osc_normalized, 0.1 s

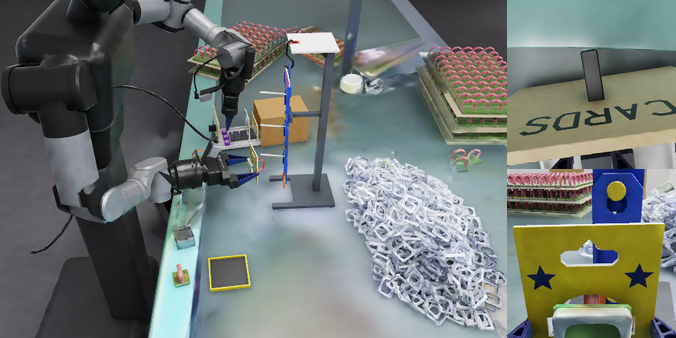R 397 22 118, 96 28 0, 28 -96 -1, 73. L 312 311 73, -20 -1 -98, -4 100 0, 26. Camera 384 -1032 962, 1 78 -63, 100 -2 -1

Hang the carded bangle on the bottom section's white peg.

[0.000, -0.002, -0.001, 0.000, 0.000, 0.000, -0.17, 0.001, 0.017, -0.009, 0.005, 0.001, 0.035, 0.51]
